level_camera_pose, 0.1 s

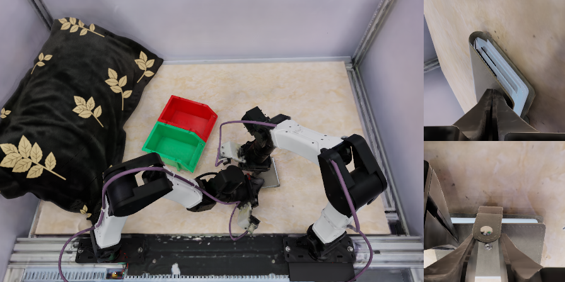R 102 903 405, -33 94 -6, -11 2 99, 19. L 121 922 364, 84 53 16, -52 85 -10, 0. Camera 953, -4 87 49, 100 4 0
R526726351467594494489502599019 L530731341584553516448585490000

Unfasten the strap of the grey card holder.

R527725352448584489482501598005 L530731341582555515446584489000
